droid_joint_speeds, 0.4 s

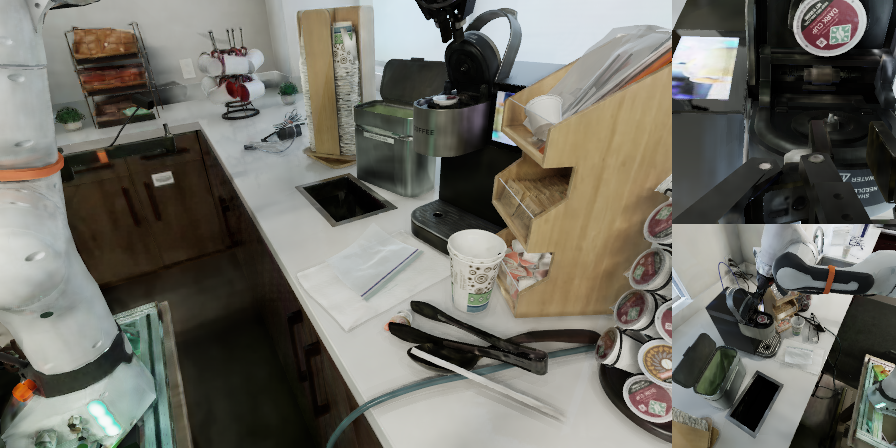R joints 9 14 -4 -76 1 112 -3, 718 64 410, 36 4 -93, -12 99 0, 25. Camera 194 -549 479, 34 80 -49, 90 -43 -8

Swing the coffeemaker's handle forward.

[0.00, 0.14, 0.00, 0.17, 0.02, 0.41, 0.00, 1.00]
